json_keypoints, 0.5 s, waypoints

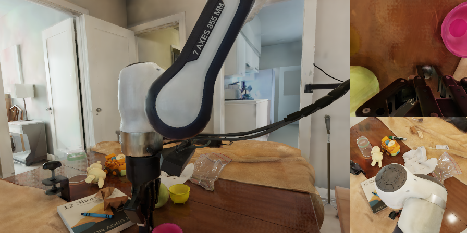R 490 285 13, 0 0 -100, -35 94 0, 19. Camera 200 554 297, 60 -80 -11, -80 -60 -3
{"arm": {"points": [489.9, 284.9, 132.7, 496.9, 266.1, 12.8, 483.3, 303.1, 12.7]}}

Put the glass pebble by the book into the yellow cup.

{"arm": {"points": [490.5, 270.4, 182.6, 494.4, 260.9, 62.6, 486.7, 279.3, 62.6]}}
